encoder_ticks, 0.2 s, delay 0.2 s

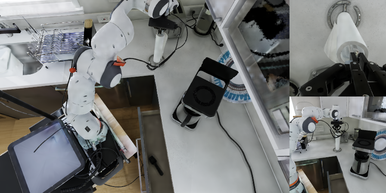R joints 5 25 11 -67 0 101 -25, 703 182 313, 13 11 -99, -63 77 0, 10. Camera 149 -369 1008, 24 32 -92, 79 -61 0
2107,2335,2171,1287,2046,3202,1761,10

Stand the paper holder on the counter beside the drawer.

2111,2364,2172,1423,2044,3091,1744,0
